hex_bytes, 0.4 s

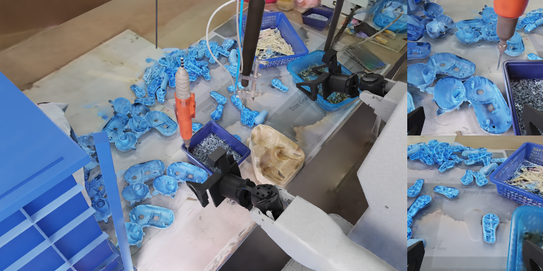R 332 788 869, -67 38 64, 68 -2 73, 89. L -7 791 509, -69 38 62, 67 1 74, 89. Camera 927, 0 78 63, 100 0 0

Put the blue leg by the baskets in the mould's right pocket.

7D282E9C07376968A07347E28017FB800800800022
